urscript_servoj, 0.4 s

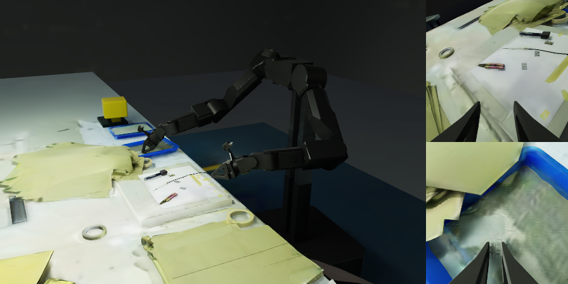R joints -45 14 28 -37 -37 -32 35, 646 -347 29, 57 -31 -76, -48 -88 0, 14. L joints 10 -46 -12 87 33 -30 -18, 485 314 149, 77 -48 -42, -60 -78 -20, 40. Camera 1006 1677 819, -33 -88 -34, -94 35 0
servoj([-0.7860, 0.2397, 0.4852, -0.6526, -0.6453, -0.5641, 0.6075]) # right
rq_move(218) # right
servoj([0.1831, -0.8011, -0.2107, 1.5189, 0.5813, -0.5268, -0.3189]) # left
rq_move(152) # left

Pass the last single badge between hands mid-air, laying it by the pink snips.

servoj([-0.7378, 0.2821, 0.5049, -0.8292, -0.6117, -0.6240, 0.7166]) # right
rq_move(234) # right
servoj([0.2221, -0.7972, -0.2457, 1.5092, 0.5068, -0.5862, -0.2646]) # left
rq_move(150) # left
